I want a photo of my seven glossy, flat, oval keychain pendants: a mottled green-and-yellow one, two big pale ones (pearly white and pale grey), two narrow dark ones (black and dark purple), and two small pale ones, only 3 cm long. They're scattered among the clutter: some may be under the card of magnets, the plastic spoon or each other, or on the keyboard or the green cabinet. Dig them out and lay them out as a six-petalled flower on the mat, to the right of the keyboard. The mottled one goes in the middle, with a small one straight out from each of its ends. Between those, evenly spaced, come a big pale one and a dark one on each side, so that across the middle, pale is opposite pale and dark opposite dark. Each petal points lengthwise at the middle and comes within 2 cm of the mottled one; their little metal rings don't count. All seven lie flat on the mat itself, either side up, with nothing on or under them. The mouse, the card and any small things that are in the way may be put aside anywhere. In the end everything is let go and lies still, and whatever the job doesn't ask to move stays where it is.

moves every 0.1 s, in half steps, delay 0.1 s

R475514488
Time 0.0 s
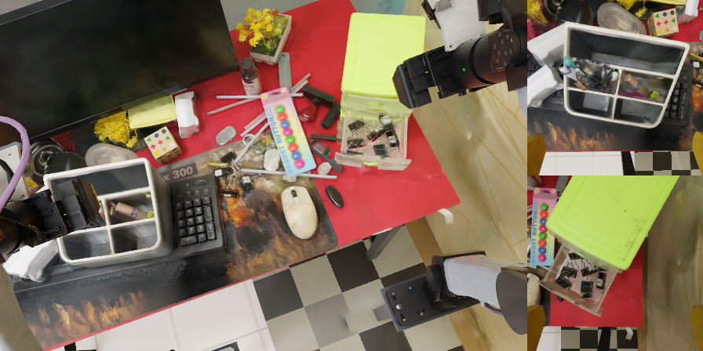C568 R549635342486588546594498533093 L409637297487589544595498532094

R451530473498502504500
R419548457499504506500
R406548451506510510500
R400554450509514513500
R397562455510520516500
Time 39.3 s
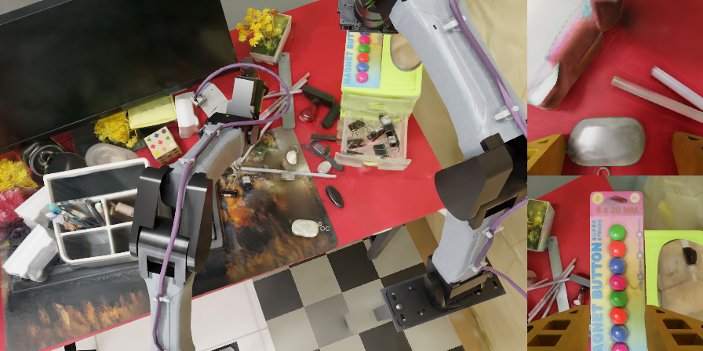C568 R529642376508585552599500484032 L452711368456574551573496568067

L484478496503488513500
L487478498503492513500
L491480500504494511500
L493490496503496508500
L495494497
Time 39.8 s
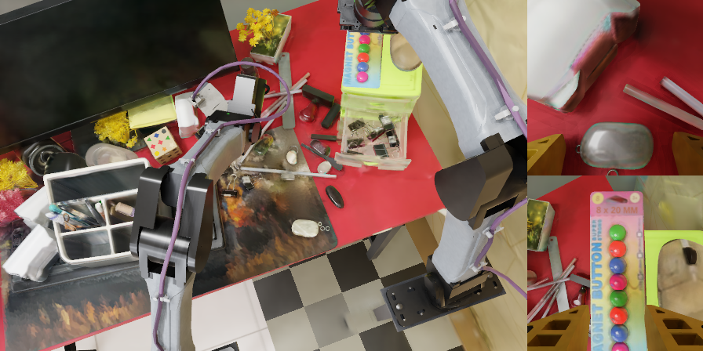C568 R529642376508585552599500484032 L451708367452572550570498571067

L496496498
hold
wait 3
L504512497496508500500
L509526496495514502500
L507532495493512501500
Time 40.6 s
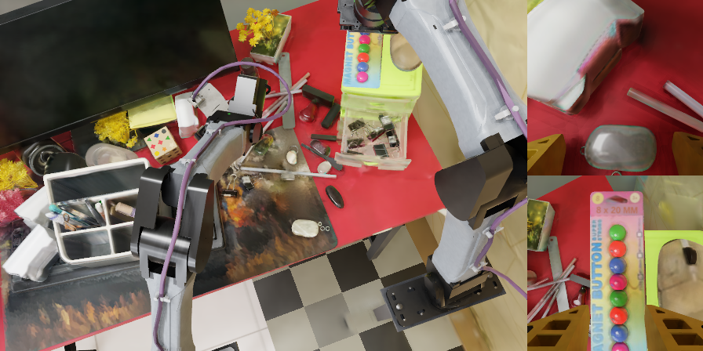C568 R529642376508585552599500484032 L450709367449571549570500571067

L510534498496510500500
L513522506499508497500
L511522505499508497500
L511522505499508497500
L509522504499508497500
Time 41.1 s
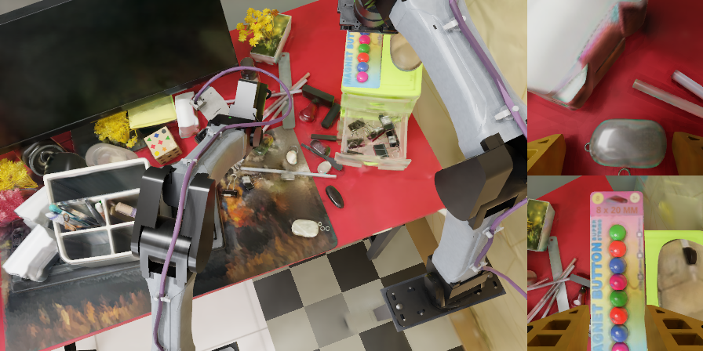C568 R529642376508585552599500484032 L450710366449571549571502570067

L509522504497506496500
L508522502497506496500
L508518502497506496500
L505510503
L504508500
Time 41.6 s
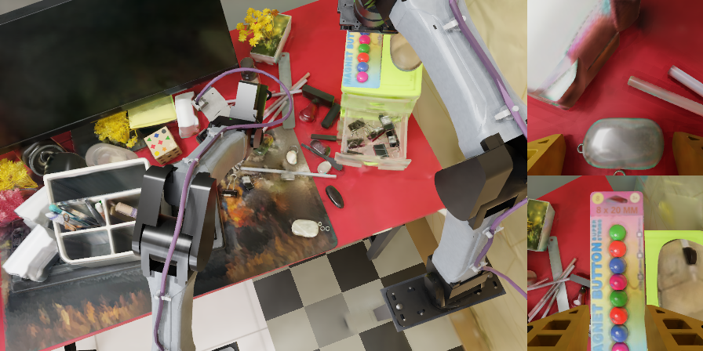C568 R529642376508585552599500484032 L451712367451571551573501568067

L503508499
L500508496
L500508496
L500508496
L500508496
L500508496
L498508495
L500508496
L500508496
L500508496497500501460
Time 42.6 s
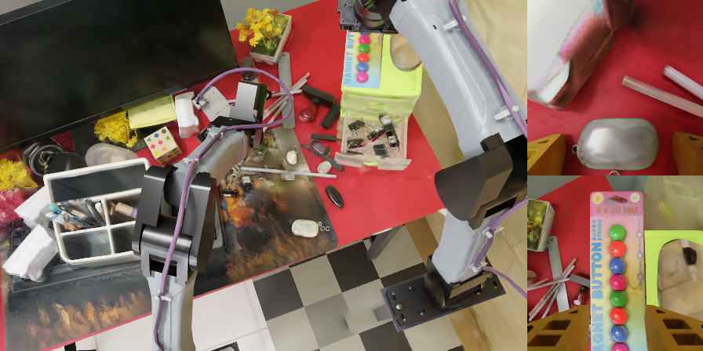C568 R529642376508585552599500484032 L451712367452571551573501568067

L500508496497500501460
L496506494497498501460
L495506493496498503460
L496506494496498503460
L496474494503498499490
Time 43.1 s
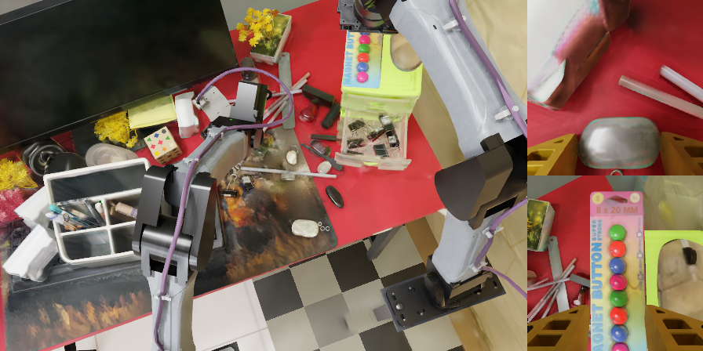C568 R529642376508585552599500484032 L452712367453571552574500568050

L497442496510498498490
L502404483513510497490
L508366470517522497490
L524356443519540498490
L539350435526552497490
L557362421534562495490
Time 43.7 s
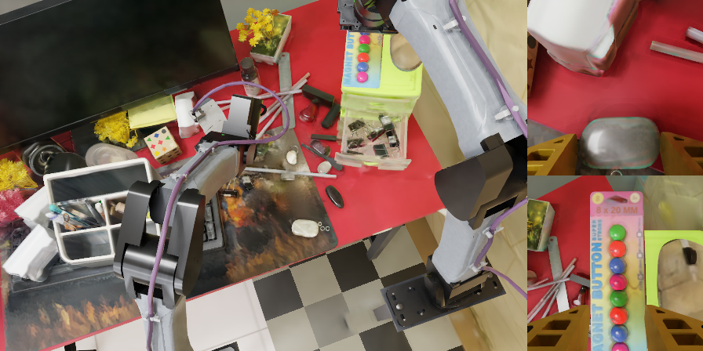C568 R529642376508585552599500484032 L451707351460576551583506556050

L570380418538566495490
L574400414539568493490
L576410415541570489490
L576422419542568487490
L576432424543568486490
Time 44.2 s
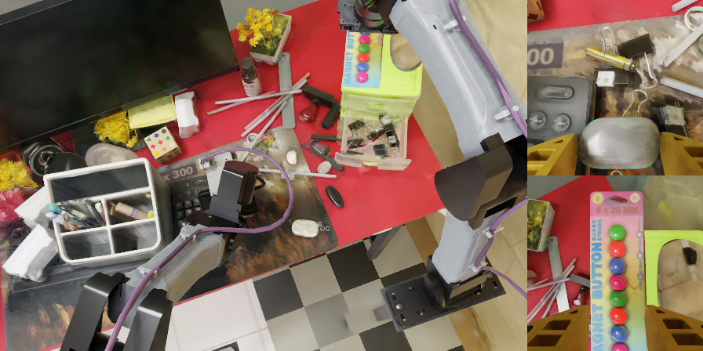C568 R529642376508585552599500484032 L460704320487577563599504516050

L571448448544564484490
L563464467542560483490
L552478503531542487490
L540502513513526491490
L531506518505514494490
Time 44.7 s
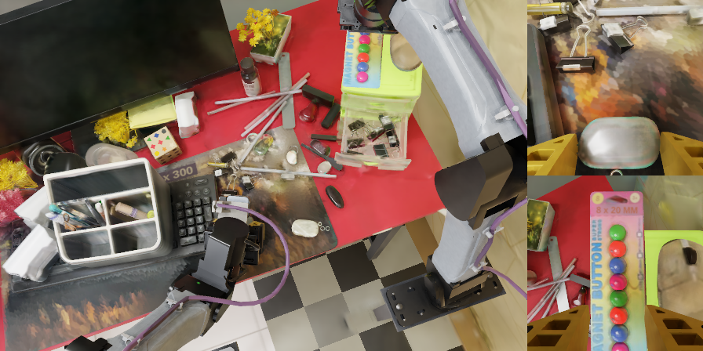C568 R529642376508585552599500484032 L468708308511571569599501483050

L519498516505506494490
L508496511501500494490
L500498509499498497490
L496496509
L493492510501492498490
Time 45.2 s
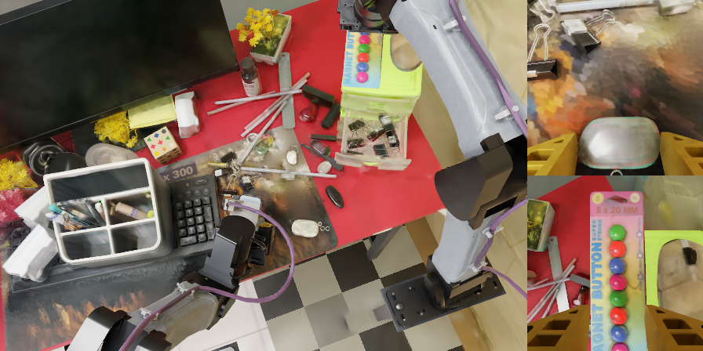C568 R529642376508585552599500484032 L472711309517572568597500476050

L489488508501492498490
L489486508503492499490
L489486508503492499490
L489486508503492499490
L489486508503492499490
L489486508503492499490
L489486508503492499490
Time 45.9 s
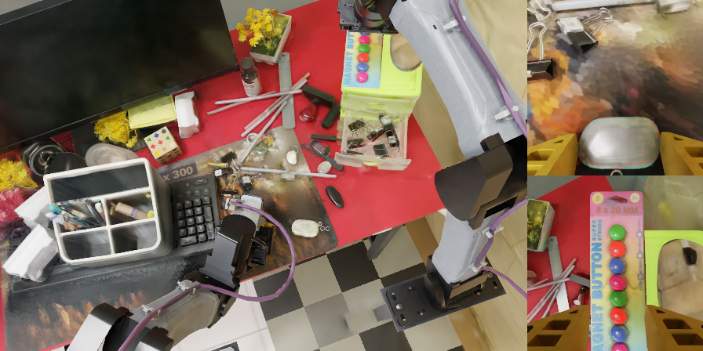C568 R529642376508585552599500484032 L472711309516572567597499477050

L491488509504494500490
L494490508504494500490
L494492508
L494492508
L496492507
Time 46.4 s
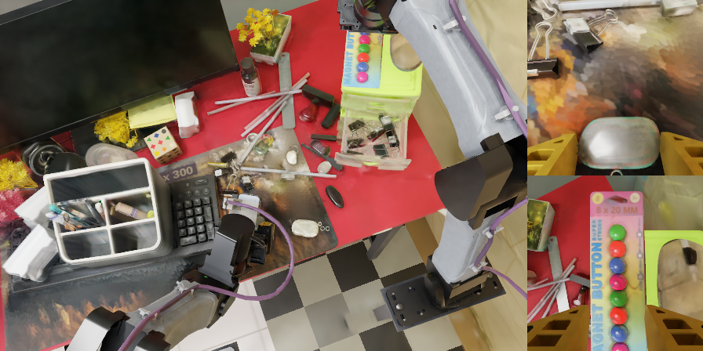C568 R529642376508585552599500484032 L472710310516572567598498479050

L496494507
L497496505
L498498504
L498498504
L498498504
hold
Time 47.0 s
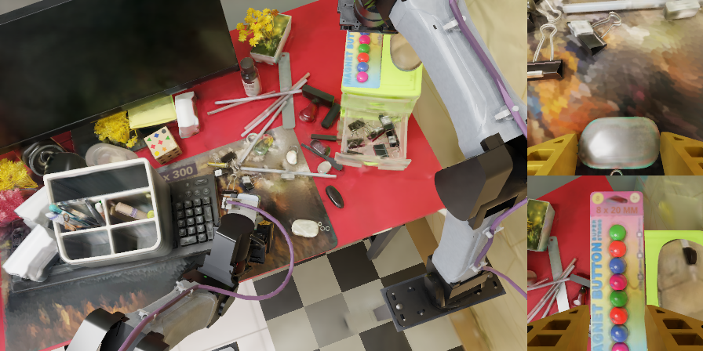C568 R529642376508585552599500484032 L471710310514572568598499480050

hold
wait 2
L501506503497506501490
L500510504497510501490
L500510504497510501490
L504514500496510500490
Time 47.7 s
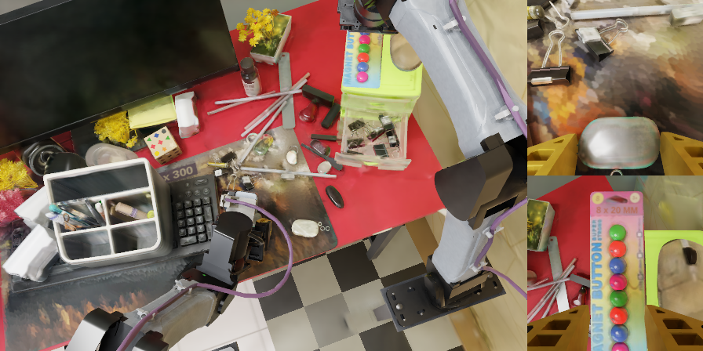C568 R529642376508585552599500484032 L470709311514571569598500480050

L507514495496508500518
L508516493494508499518
L508516493494506499515
L504520487491506500500
L506520487492506498500
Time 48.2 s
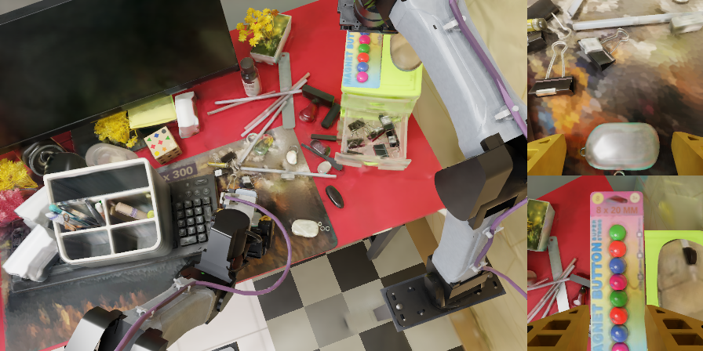C568 R529642376508585552599500484032 L470708313514570570598502478066

L507520486490504497500
L507488486502504492500
L507458486511504487500
L527434491513494487490
L551416501514482485490
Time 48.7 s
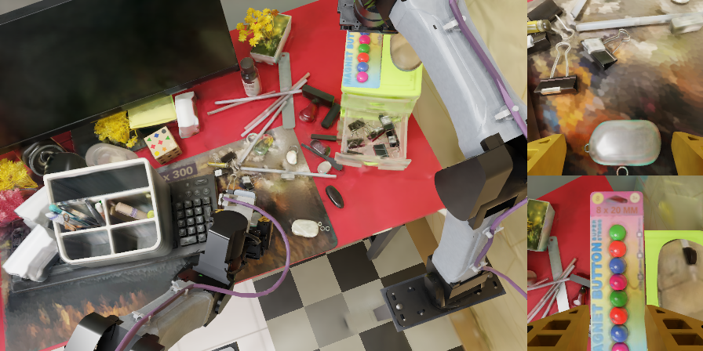C568 R529642376508585552599500484032 L468706311513569572598502480062

L603422518512470484484
L641424535513458482489
L656442542512448479490
L647464537510440480495
L624478528509438482500
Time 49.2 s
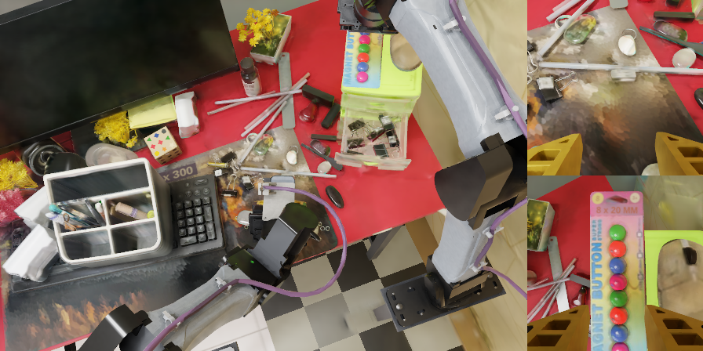C568 R529642376508585552599500484032 L491697316502566575600500497043

L611484519509442482500
L592494512510448485500
L579506503509454487500
L549530495503464495500
L530548488500474500500
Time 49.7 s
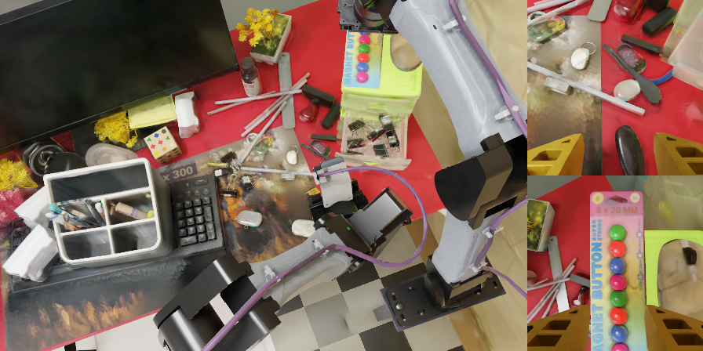C568 R529642376508585552599500484032 L513699323479562575595494531042

L514546485496486503500
L514536485498494504500
L522512487
L529496492503502495500
L532490494504504493500
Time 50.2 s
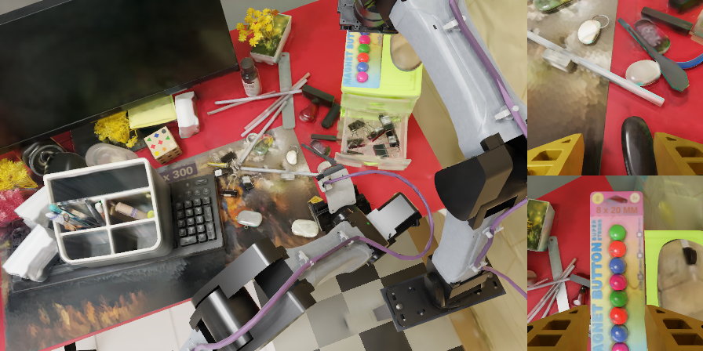C568 R529642376508585552599500484032 L511707322470563571592500539042

L533488492504504493500
L533490492504504493500
L533490492504504493500
L526492493503504495500
L515498496
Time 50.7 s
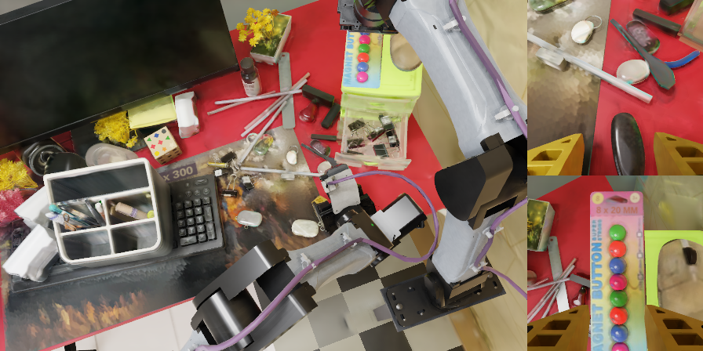C568 R529642376508585552599500484032 L514706321473563573593497537042

L504500500
hold
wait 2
L503520504498494504500
L504540504495488506500
L501544503494490508500
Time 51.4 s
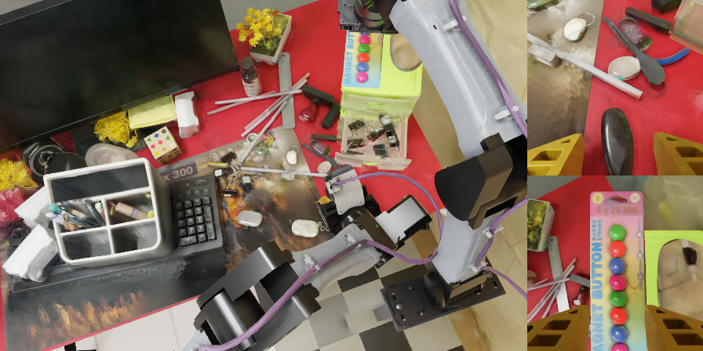C568 R529642376508585552599500484032 L516708323471563572592497539042

L491538496494494508500
L487516491496496507500
L490510493
L490510493496498504500
L490510493
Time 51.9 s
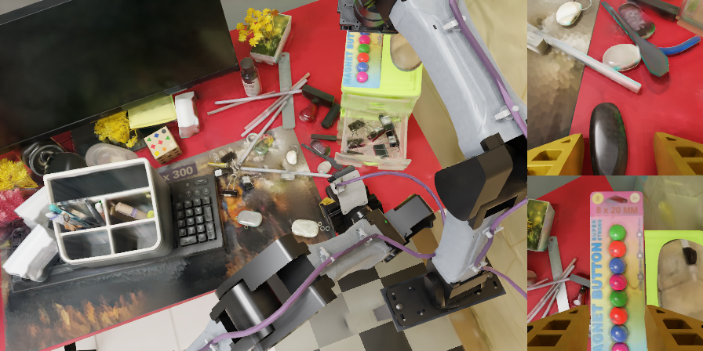C568 R529642376508585552599500484032 L516711323468563571591499542042

L490510493496500504500
L492510494496500504500
L492510494
L494510495
L494508495
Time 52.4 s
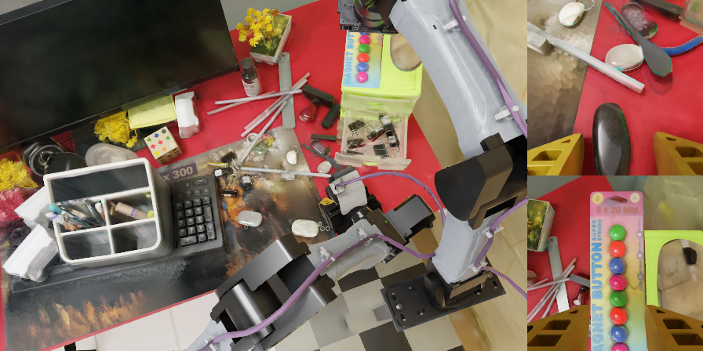C568 R529642376508585552599500484032 L516711323467563571591500542042

L494508495
L496508496
L496508496
L496508496
L496508496
L496508496
L496508496
L496508496
L496508496
L496508496496500503460
L496508496496500503460
L497508496497502501478
L497508496497502501478
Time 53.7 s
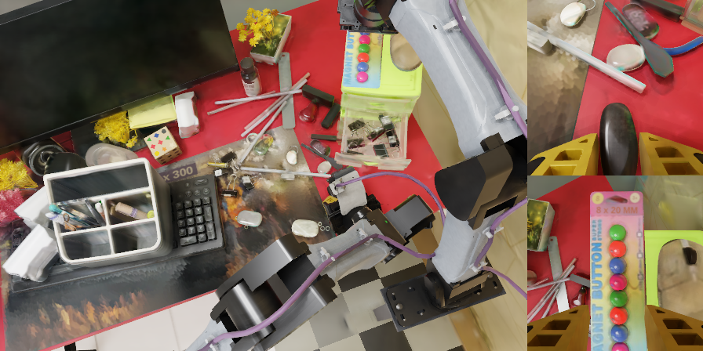C568 R529642376508585552599500484032 L516711323467563571591500542023

L497508496497502501478
L497476496500502496490
L497444496504502488490
L496412496506514487490
L498382499510526485490
L499374511514544485490
L505374527521558479490
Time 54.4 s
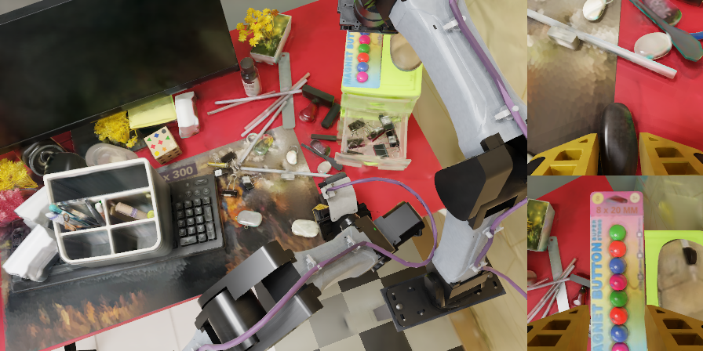C568 R529642376508585552599500484032 L508708315471568567594509532023

L500384540527572478490
L501390547530582475490
L505396549536594473490
L513396551539602470490
L522396554545600469490
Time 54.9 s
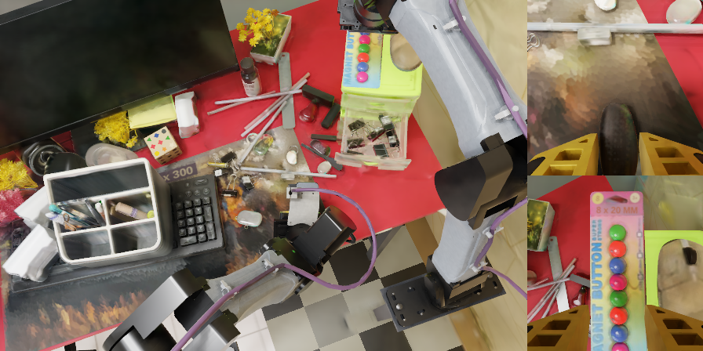C568 R529642376508585552599500484032 L492709312502576565599509487023

L531396554548598466490
L540408549549592469490
L539422542550586471490
L542446537540564478490
L545472536530546484490
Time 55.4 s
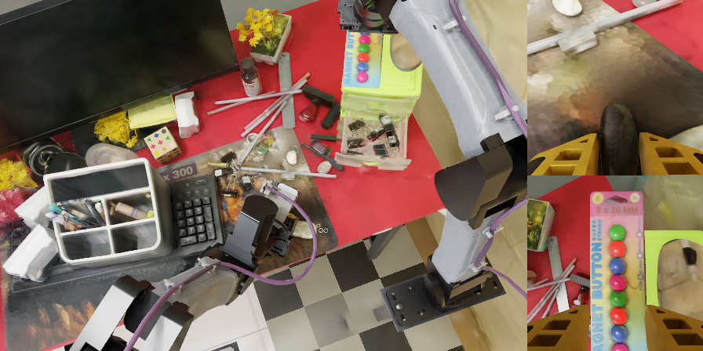C568 R529642376508585552599500484032 L489710314538572558585498447023

L540474531526528488490
L532474525520518492490
L520480519513510496490
L514486516510506498490
L511486514508504497490
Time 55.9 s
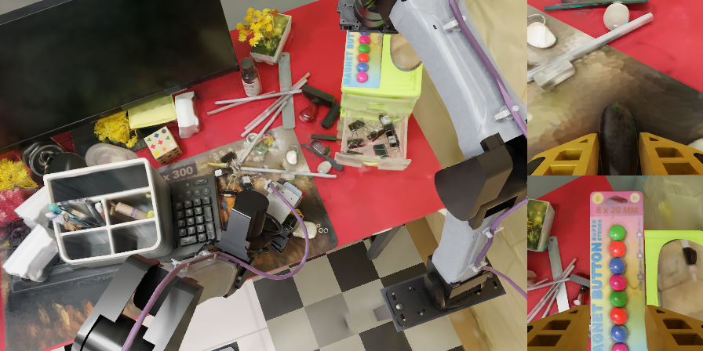C568 R529642376508585552599500484032 L493710317550565557576498435023

L507486513507502499490
L505486512507502499490
L505486512506502501490
L505486512506502501490
L505486512
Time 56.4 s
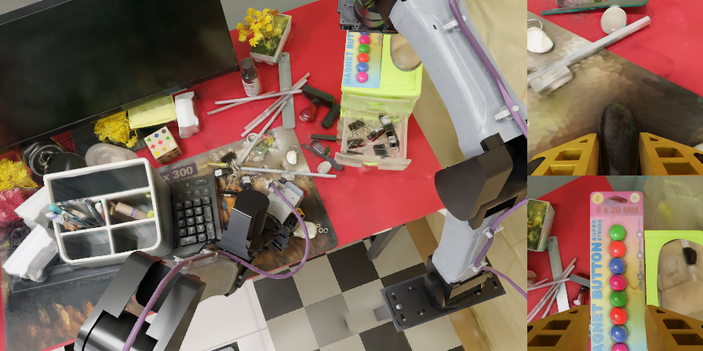C568 R529642376508585552599500484032 L493711317551565557576498435023

L504486511
L504486511
L504486511
L504486511
L504486511
L503486508
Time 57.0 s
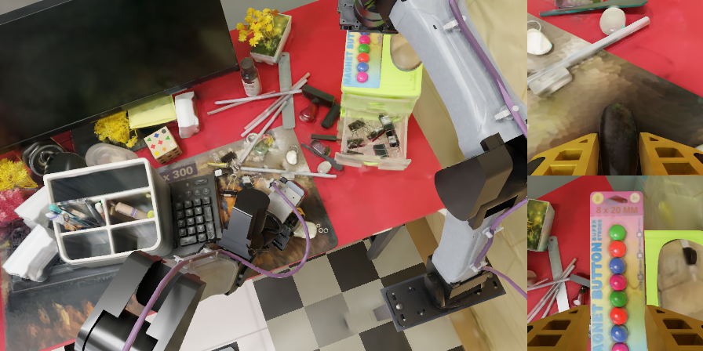C568 R529642376508585552599500484032 L494711318551565557575499434023

L503486508
L503486508
L503488508
L503488508
L503488508
L501488507
L502490505
L502490505
L502490505
L502490505
L503490504
L503490504
L502492505
L502492505
